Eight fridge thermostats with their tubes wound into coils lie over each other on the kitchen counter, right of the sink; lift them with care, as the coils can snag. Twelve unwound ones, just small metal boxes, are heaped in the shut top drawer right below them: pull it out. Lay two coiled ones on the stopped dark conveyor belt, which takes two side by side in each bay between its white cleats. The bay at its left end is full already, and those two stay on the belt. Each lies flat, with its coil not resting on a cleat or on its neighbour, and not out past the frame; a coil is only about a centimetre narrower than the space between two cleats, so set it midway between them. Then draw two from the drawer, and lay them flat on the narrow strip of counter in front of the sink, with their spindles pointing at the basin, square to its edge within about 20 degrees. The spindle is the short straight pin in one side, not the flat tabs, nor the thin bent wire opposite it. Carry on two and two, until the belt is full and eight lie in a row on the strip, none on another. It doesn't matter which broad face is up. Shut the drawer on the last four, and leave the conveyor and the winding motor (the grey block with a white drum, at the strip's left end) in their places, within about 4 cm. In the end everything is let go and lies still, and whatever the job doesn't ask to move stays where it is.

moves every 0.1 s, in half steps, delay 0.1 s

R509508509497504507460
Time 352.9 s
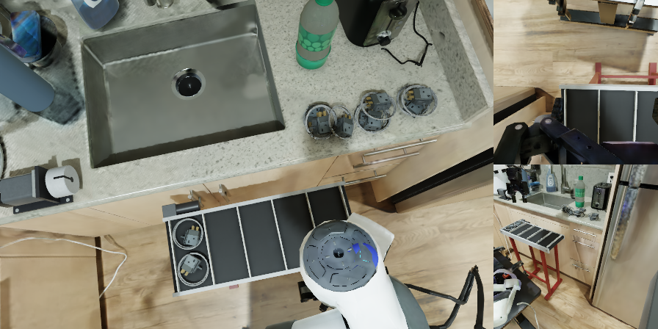C575 R537673234521596483403518481088e551567137

R518516519494506517460
R534534537490512533460
R547546552484516545461
R558556570482522555471
R562560582482526560481
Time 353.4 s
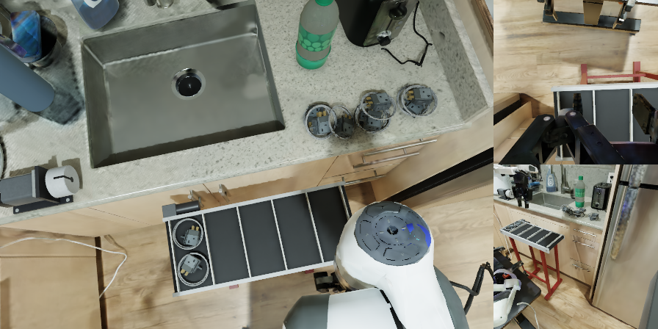C575 R542678237506597477401503487050e553567143

R561564593485528563492
R560566597487530562500
R560568601492532562500
R561568604496534564500
R563568609500540564500
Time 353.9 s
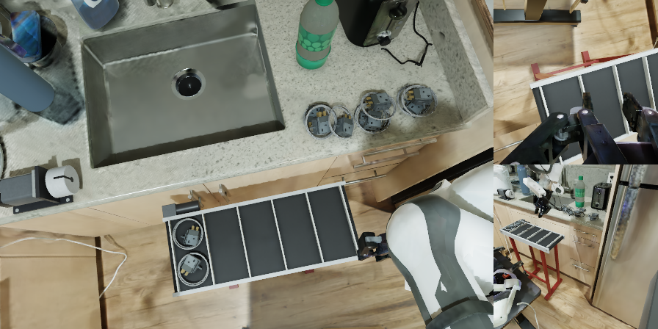C575 R556692253460588476408461510037e560572168

R565570615504544563500
R570574623510550561500
R572578629515556559500
R577582637521564555500
R579586643525570553500
